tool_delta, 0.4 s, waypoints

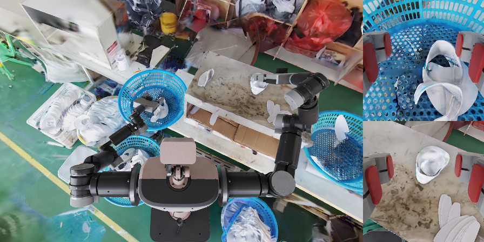R 455 831 709, 0 74 67, 100 0 0, 106. L -201 1278 893, 18 63 75, 94 11 -32, 106. Camera 1028, 0 88 47, 100 0 0

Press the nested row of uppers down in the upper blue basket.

R500500500500500500499 L496501502499499500499
